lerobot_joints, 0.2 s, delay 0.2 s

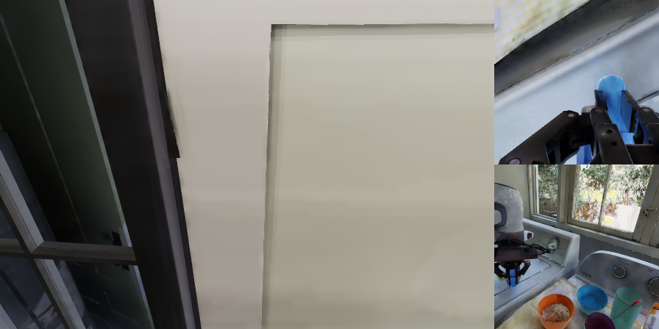R joints 0 -6 5 -155 2 149 -65, 394 35 61, -3 0 -100, -92 38 3, 19. Camera -187 -1413 1011, -18 86 -48, 98 21 0
{"j1.pos": -0.1, "j2.pos": -6.1, "j3.pos": 5.2, "j4.pos": -155.4, "j5.pos": 1.7, "j6.pos": 148.7, "j7.pos": -64.9, "grip.pos": 22}

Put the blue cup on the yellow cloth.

{"j1.pos": -5.5, "j2.pos": -16.7, "j3.pos": 5.5, "j4.pos": -154.7, "j5.pos": 2.4, "j6.pos": 139.0, "j7.pos": -44.1, "grip.pos": 1}
